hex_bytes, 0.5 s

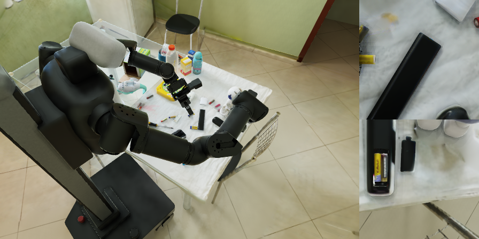R 308 984 696, 18 95 25, 77 2 -64, 47. L 77 1061 849, 37 93 1, 37 -14 -92, 9. Camera 1090, 1 80 60, 100 -1 0

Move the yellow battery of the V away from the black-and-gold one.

8008008008008008007CF7908C07F882F80577EFFF
